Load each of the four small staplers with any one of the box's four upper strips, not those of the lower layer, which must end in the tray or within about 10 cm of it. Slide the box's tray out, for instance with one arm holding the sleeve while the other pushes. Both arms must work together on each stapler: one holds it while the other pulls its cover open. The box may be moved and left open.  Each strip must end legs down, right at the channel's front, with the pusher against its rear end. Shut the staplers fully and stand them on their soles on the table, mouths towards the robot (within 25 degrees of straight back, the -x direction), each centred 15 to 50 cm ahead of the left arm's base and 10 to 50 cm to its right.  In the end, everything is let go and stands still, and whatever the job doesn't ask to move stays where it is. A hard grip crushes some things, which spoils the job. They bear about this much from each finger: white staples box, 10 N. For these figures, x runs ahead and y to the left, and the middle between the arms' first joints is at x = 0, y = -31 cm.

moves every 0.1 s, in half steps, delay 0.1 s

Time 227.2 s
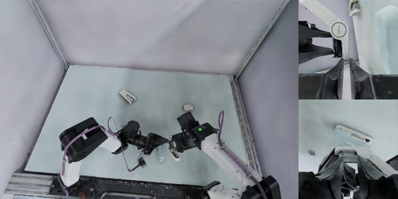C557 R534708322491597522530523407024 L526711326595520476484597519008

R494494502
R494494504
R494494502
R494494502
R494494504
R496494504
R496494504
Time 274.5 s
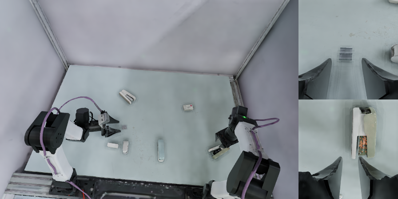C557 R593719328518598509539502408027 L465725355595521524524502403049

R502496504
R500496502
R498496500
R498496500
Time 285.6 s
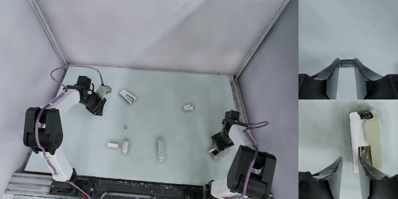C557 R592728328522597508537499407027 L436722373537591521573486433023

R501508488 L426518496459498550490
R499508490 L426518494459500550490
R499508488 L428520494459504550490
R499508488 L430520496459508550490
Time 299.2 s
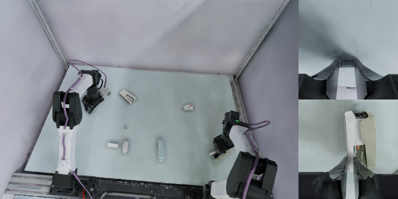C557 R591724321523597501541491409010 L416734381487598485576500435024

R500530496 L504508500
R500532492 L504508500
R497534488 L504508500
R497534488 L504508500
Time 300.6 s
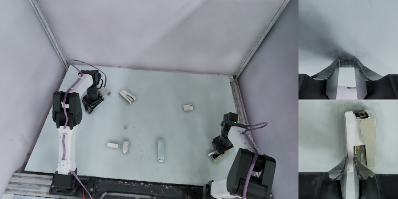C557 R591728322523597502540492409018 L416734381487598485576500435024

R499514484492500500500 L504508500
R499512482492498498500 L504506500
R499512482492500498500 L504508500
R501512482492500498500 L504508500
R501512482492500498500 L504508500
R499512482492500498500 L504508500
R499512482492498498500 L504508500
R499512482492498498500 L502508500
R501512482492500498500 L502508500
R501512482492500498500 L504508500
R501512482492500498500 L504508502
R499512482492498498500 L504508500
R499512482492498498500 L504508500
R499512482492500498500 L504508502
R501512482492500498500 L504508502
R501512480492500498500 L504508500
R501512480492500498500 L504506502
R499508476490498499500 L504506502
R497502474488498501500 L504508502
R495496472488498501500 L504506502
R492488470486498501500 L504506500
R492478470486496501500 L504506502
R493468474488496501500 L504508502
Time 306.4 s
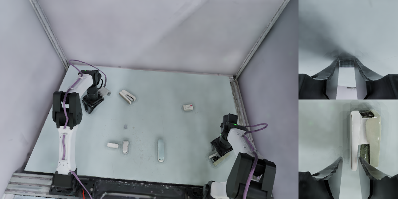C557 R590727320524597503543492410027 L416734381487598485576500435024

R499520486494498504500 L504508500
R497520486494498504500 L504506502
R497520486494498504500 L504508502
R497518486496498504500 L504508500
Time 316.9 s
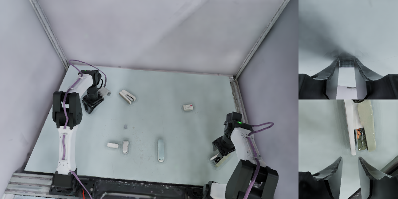C557 R589720317520598500542491410027 L416734381487598485576500435024

R504488506 L504508502
R504494504 L504508502
L504506502
L504508502
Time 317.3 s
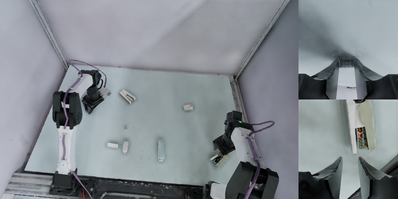C557 R589718317522598501543491410027 L416734381487598485576500435024

L504508502
L504506502
R508516508502488500500 L504506502
R517530513506478500500 L504508502
R519540509504476500500 L504506502
R516550499500476502500 L504506502
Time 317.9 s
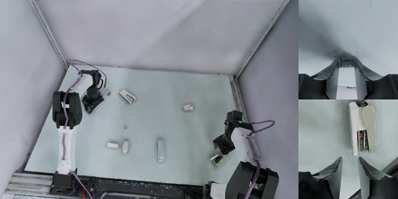C557 R590718319523597504546493412027 L416734381487598485576500435024

R508546492496482504500 L504506502
R504540492496488504500 L504508502
R500536494498492504500 L504506502
R500538496500496506500 L504508502
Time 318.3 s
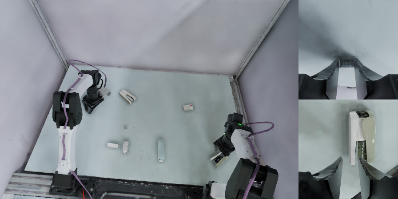C557 R593723319524597505552492415027 L416734381487598485576500435024

R498536494498498506500 L504506502
R498534494498498506500 L504508502
R496534494498496506500 L504508502
R494532492498496506500 L504506502
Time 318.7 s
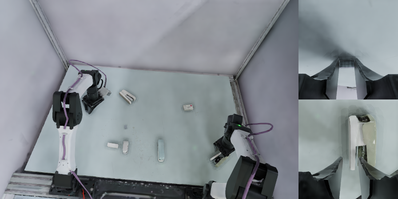C557 R593725319524597505551492415027 L416734381487598485576500435024

R493534488496498506500 L504508502
R493534486494498506500 L504508502
R493530486494498506500 L504508502
R493526488496498506500 L504506502
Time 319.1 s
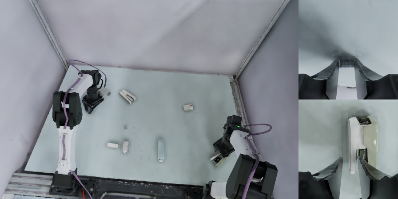C557 R593727318524597504551492415027 L416734381487598485576500435024

R493520490498498506500 L504506502
R493520490498498506500 L504508502
R493520490498498506500 L504508502
R493520490498498506500 L504508502
R493518490498498506500 L502506502
R493518490496498504500 L504508502
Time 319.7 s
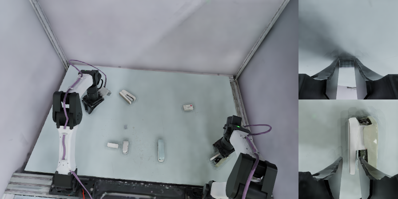C557 R593728318523597504551492415027 L416734381487598485576500435024

R493518490496498504500 L504508502
R493518490 L504508502
R493518490 L504506502
R493518490 L504506502
R493518490 L504508502
R495502490494498504500 L504506502
R495488490492498506500 L504508502
R491490484494498504500 L504506502
R485492479496498504500 L504508502
R487492487 L504506502
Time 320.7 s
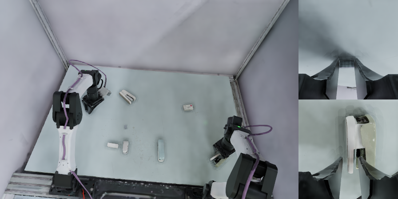C557 R593728317522598503551491415027 L416734381487598485576500435024

R487492491 L504506502
R492502496502498502500 L504508502
R492512500 L504508502
R494516498 L504506502
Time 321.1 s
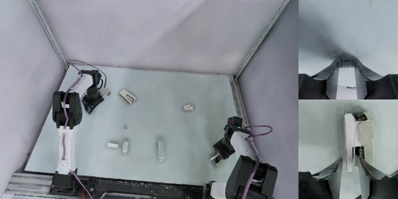C557 R593727316522597503551491415027 L416734381487598485576500435024

R494514498 L504506502
R494514498 L504506502
R492516496500498504500 L504508502
R492516496 L504506502
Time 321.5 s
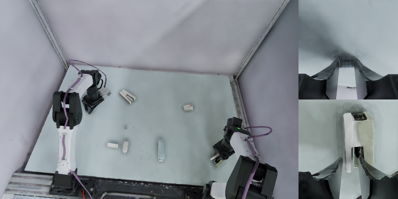C557 R593728316522597504551492415027 L416734381487598485576500435024

R492516496 L504508502
R492514496498498504473 L504508502
R492516496498498504473 L504508502
R490516501500498504482 L504508502
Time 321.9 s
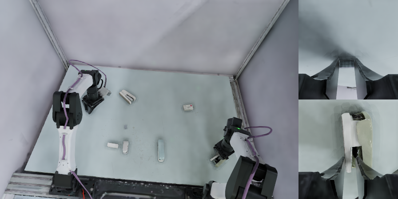C557 R593728316523597504552491415014 L416734381487598485576500435024

R490518497498498504491 L504506502
R492516496498500504491 L504506502
R492516496498500504491 L504506502
R489504487494500504491 L504508502
R485492479490500507491 L504508502
R489480487494500504491 L504506502
R494468496498500504491 L504506502
R494470498 L504508502
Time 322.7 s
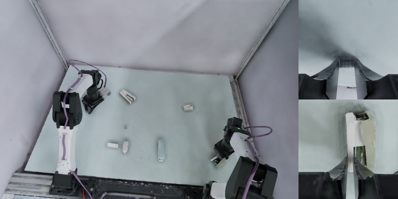C557 R593728316522597504552492415009 L416734381487598485576500435024

R496470502 L504506502
R498472508 L504506502
R499472512 L504508502
R501474512 L504508502
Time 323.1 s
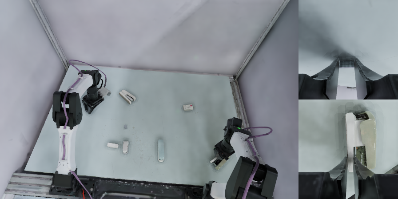C557 R591727314520598501552490415009 L416734381487598485576500435024

R501474512 L504508502
R503476512 L504508502
R500486506 L504506502
R498496500 L502508502
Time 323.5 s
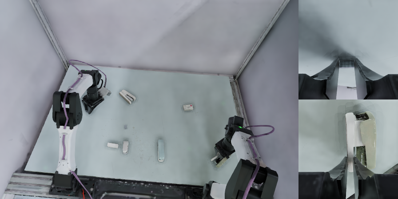C557 R592724316521598504552492415009 L416734381487598485576500435024

R498502496 L504508502
L504508502
L504508502
L504506502
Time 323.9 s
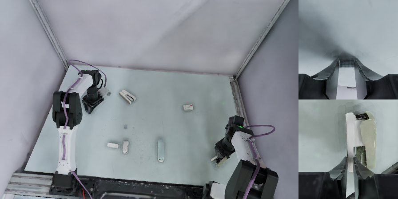C557 R592724315520598503552492415009 L416734381487598485576500435024

L504506502
R502510506502500498491 L504508502
R503516510 L504508502
R503518510 L504508502
R502524504 L504506502
R500528500 L504508502
R498528496 L504506502
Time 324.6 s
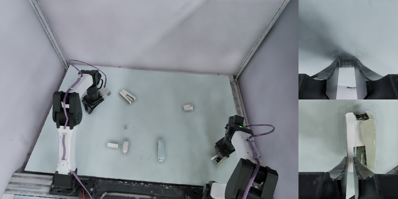C557 R592724317521598505552493415009 L416734381487598485576500435024

R497530490 L504506502
R497530490496500500491 L504506502
R495530488 L504506502
R498526492 L504508502
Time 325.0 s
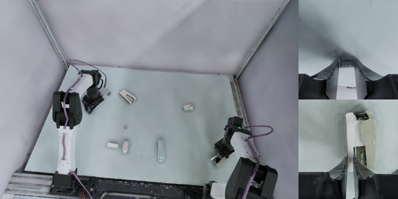C557 R592727316521598505552493415009 L416734381487598485576500435024

R498522492 L504506502
R498518494 L504506502
R498516494 L504506502
R498516492 L504506502
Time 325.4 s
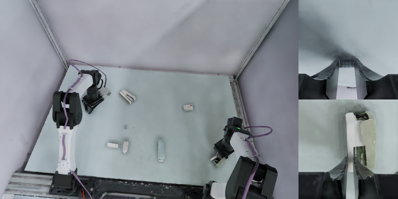C557 R592728317521598505552493415009 L416734381487598485576500435024

R497516490 L504508502
R497516490496500500518 L504508502
R497514490496500500518 L504506502
R497514490496500500517 L504508502
R499512486492500500500 L504506502
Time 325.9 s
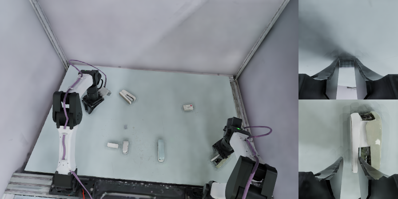C557 R592728317521598507552495415025 L416734381487598485576500435024

R499512484492500500500 L504508502
R499510484492500500500 L504508502
R499510484492500500500 L504506502
R499510484492500500500 L504508502
R499510484492500500500 L504508502
R499510484492500500500 L504508502
R499510484492500500500 L504506502
R499510484492500500500 L504506502
R499510484492500500500 L504506502
R499510484492500500500 L504506502
R499510484492500500500 L504506502
R499510484492500500500 L504506502
R499510484492500500500 L504508502
R499510484492500500500 L504508502
R499510484492500500500 L504506502
R499510484492500500500 L504506502
R499504490492500500500 L504506502
R500498496492500500500 L504508502
R500498496492500500474 L504506502
R500498496494500500474 L504506502
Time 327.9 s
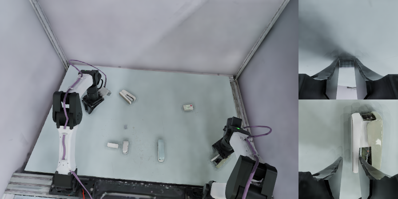C557 R592728317521598505552494415022 L416734381487598485576500435024

R498498500496500500483 L504506502
R494498506500500502492 L504508502
R494498506500500502492 L504508502
R494498506500500502492 L504506502
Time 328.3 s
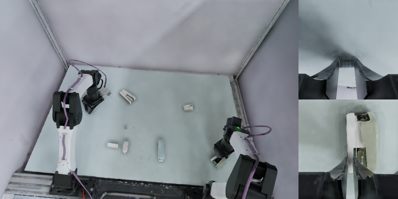C557 R592728316522598503552491415009 L416734381487598485576500435024

R492486496496500504492 L504506502
R489474489492502504492 L504506502
R492462496498502504492 L504508502
R496452508502502502492 L504508502
R501456518508500500492 L504506502
R503460520510500499492 L504506502
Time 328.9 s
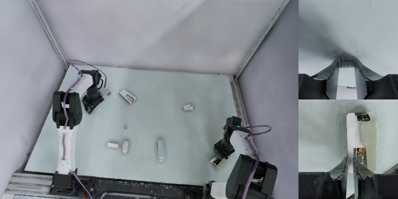C557 R591726315520598499552489416009 L416734381487598485576500435024

R501468516508500500492 L504506502
R501472512508500500492 L504508502
R503472514508500500492 L504508502
R503472516508500500492 L504506502
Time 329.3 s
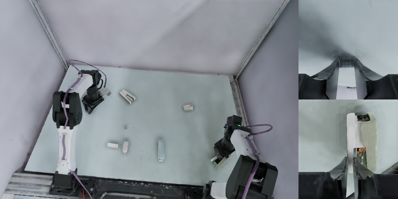C557 R591725315520598500552489416009 L416734381487598485576500435024

R503476514508500498492 L504506502
R503484510 L504506502
R500496500 L504508502
L504506502
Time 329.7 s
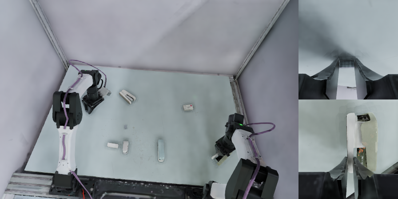C557 R592722317521598504552492415009 L416734381487598485576500435024

L504508502
L504506502
L504506502
R496488496498498502492 L504506502
R494476494496494504492 L504508502
R484472503502482504492 L504506502
R479472515508470504492 L504508502
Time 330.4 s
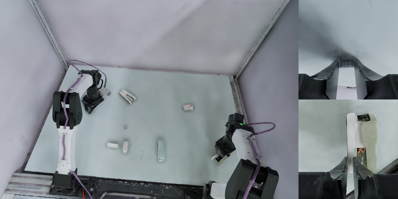C557 R591720317520598503553491415009 L416734381487598485576500435024

R467480520512458503492 L504508502
R461484522512452503492 L504506502
R457488524514446503492 L504508502
R455490526516442503492 L504508502
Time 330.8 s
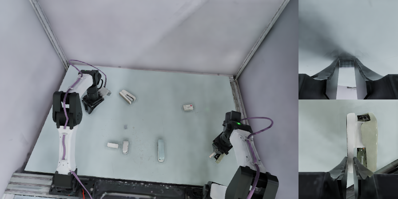C557 R586717319517598511566496425009 L416734381487598485576500435024

R453494527518440503492 L504506502
R453498527518440503492 L504508502
R451504523516440503492 L504508502
R451506523516440503492 L504508502
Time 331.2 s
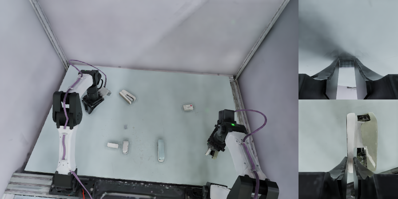C557 R579715323512597522584503446009 L416734381487598485576500435024

R449506525518440503492 L504506502
R449504527520440503492 L504506502
R447504529522438501492 L504506502
R448502531522438501492 L504508502
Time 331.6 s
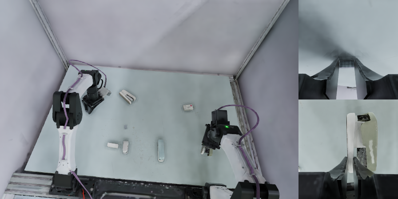C557 R572714326503595531595506470009 L416734381487598485576500435024

R448502531524438501492 L504506502
R448502533524440501492 L504506502
R446502533526440501492 L504506502
R444500535528440502492 L504506502
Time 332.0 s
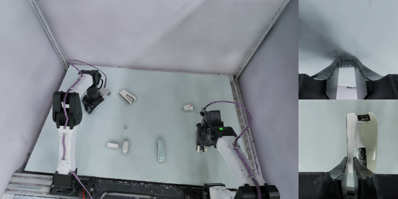C557 R564714329493592537600508498009 L416734381487598485576500435024

R442498535528440502492 L504506502
R442496537530440502492 L504508502
R440494537532440502492 L504508502
R438494537534440502492 L504508502
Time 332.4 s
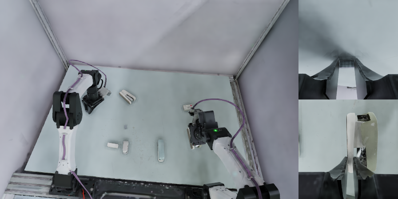C557 R556714332482589543597508525009 L416734381487598485576500435024

R436494537534440502492 L504506502
R434492540536440502492 L504506502
R434490540538440502492 L504508502
R434492540538440504492 L504508502
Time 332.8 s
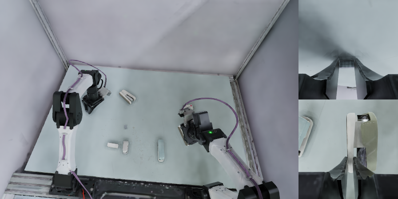C557 R548713335471584546587503549009 L416734381487598485576500435024

R432494538538440504492 L504506502
R430494540540442504492 L504506502
R428492538542442504492 L504508502
R426490538544442504492 L504508502
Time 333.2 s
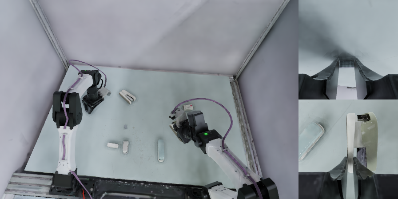C557 R539712339458577548572495569009 L416734381487598485576500435024

R426488540546442504492 L504508502
R426486540546442504492 L504506502
R424486538548444505492 L504508502
R424482536548444505492 L504508502
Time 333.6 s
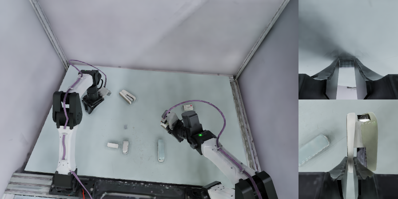C557 R530712343447570548553483583009 L416734381487598485576500435024

R424480536550446505492 L504508502
R422478536552446507492 L504508502
R422478534554446507492 L504508502
R422478532556446507492 L504508502
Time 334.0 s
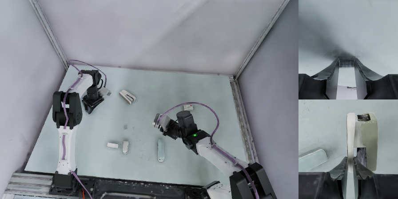C557 R521711346437562546533469589009 L416734381487598485576500435024

R422476530556448507492 L504508502
R422472530559448509492 L504506502
R423470528559450511492 L504506502
R423470526561450511492 L504506502
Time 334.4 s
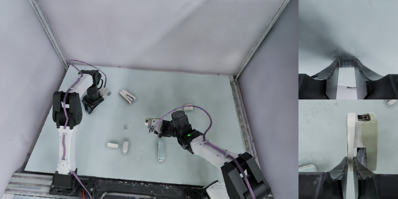C557 R512711350427554542514453587009 L416734381487598485576500435024

R423468524563452511492 L504508502
R423468522563452511492 L504506502
R423466520565454511492 L504506502
R423462522565454513492 L504508502
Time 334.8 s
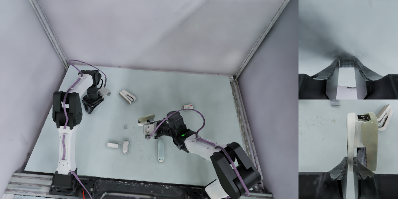C557 R502711352419546537499436577009 L416734381487598485576500435024

R423456524567456514492 L504508502
R421450526569456516492 L504506502
R421442528571458516492 L504508502
R419440526573458518492 L504506502
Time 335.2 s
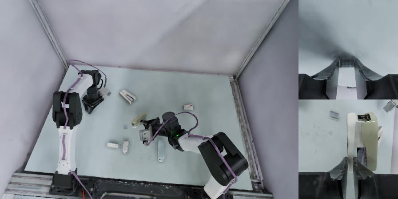C557 R494714355413539530487423562009 L416734381487598485576500435024

R421442522571458518492 L504508502
R425448520569460518492 L504506502
R429456518567462516492 L504506502
R431458518565464517492 L504508502
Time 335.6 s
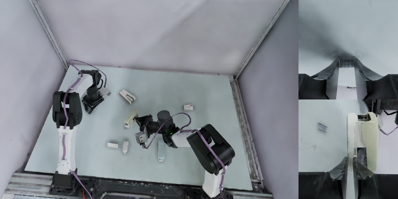C557 R484712358408530523481410540009 L416734381487598485576500435024

R447458511553472515492 L504508502
R452458509549476515492 L504508502
R458460506545478516492 L504506502
R456462508545478516492 L504506502
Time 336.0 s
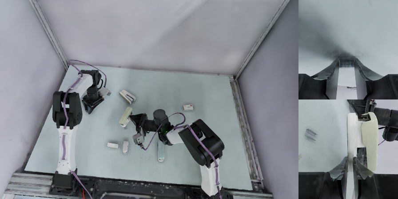C557 R477712360405524518480405522009 L416734381487598485576500435024

R466468506537482512492 L504506502
R472470502533482512492 L504508502
R474468499531484512492 L504508502
R472470502531484512492 L504508502
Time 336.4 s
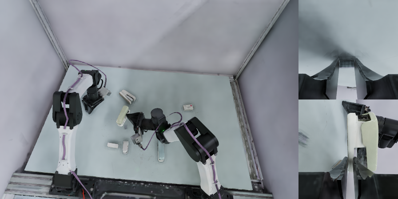C557 R473712362403521515481402511009 L416734381487598485576500435024

R474476501529486510492 L504506502
R474476501529486510492 L504508502
R476474501527486511492 L504508502
R482474499525488511492 L504508502
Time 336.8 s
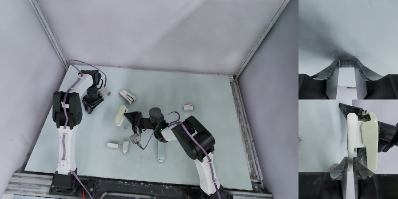C557 R470712363403519513482402504009 L416734381487598485576500435024

R488474497521490511492 L504506502
R492474494519492509492 L504506502
R492474494517492509492 L504508502
R492476494517492509492 L504508502
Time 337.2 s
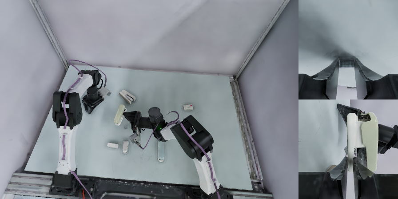C557 R469712364402518512482402501009 L416734381487598485576500435024

R494476494515492509492 L504506502
R494478494514494507492 L504506502
R496482496510496505492 L504506502
R498486500508498504492 L504506502
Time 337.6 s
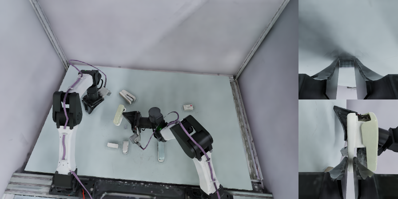C557 R468710363402515510485401496009 L416734381487598485576500435024

R498492500 L504508502
L504506502
L504506502
R502504502 L504508502
